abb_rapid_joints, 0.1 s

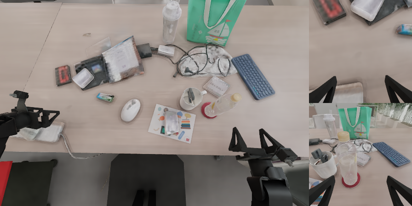R joints 23 19 -26 -118 -29 10 28, 336 -383 191, 97 -4 -26, -5 -100 0, 88. L joints 5 -50 -10 96 54 1 -59, 414 402 109, 50 -13 -85, -16 -99 6, 80. Camera 304 -64 625, 29 1 -96, 1 -100 -1
T_ROB_R: MoveAbsJ [22.9,19.0,-26.5,-118.1,-29.1,9.6,27.9], vmax, fine, tool0;
T_ROB_R: g_MoveTo 87.7;
T_ROB_L: MoveAbsJ [4.8,-50.0,-9.6,95.6,53.5,1.0,-59.5], vmax, fine, tool0;
T_ROB_L: g_MoveTo 79.9;

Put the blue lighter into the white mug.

T_ROB_R: g_MoveTo 88.4;
T_ROB_L: MoveAbsJ [8.9,-51.4,-12.7,89.9,54.4,-9.7,-58.0], vmax, fine, tool0;
T_ROB_L: g_MoveTo 72.6;
